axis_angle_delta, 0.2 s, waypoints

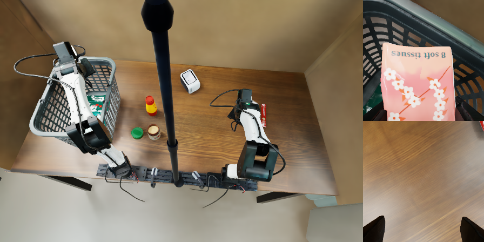R 300 -304 124, 34 -23 -91, -55 -83 0, 69. L 383 463 312, 66 30 -69, 56 -81 17, 45. Camera -194 -28 988, 47 3 -88, 9 -100 2

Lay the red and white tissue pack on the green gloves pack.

right rotation: -0.86 0.50 -0.12 0.1; gripper: 7.0
left position: -1.1 1.6 -6.9; rotation: 0.09 0.62 -0.78 10.0; gripper: 3.9
